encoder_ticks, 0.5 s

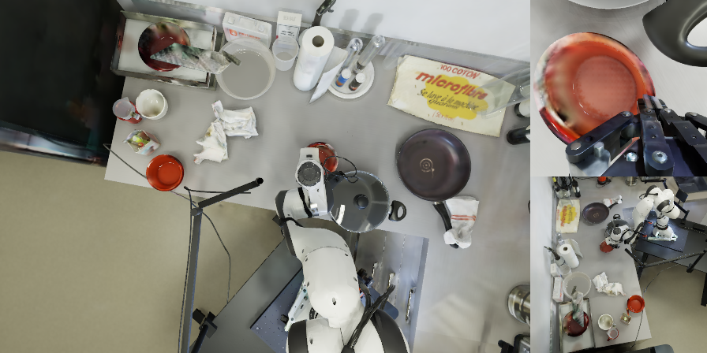R joints 78 25 -28 -130 -1 155 -33, 381 402 64, 18 -8 -98, -98 6 -18, 3. Camera 212 496 1090, 3 3 -100, 66 -75 0
2936,2327,1729,574,2042,3808,1675,3

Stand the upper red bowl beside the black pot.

2915,2360,1751,618,2055,3812,1657,0
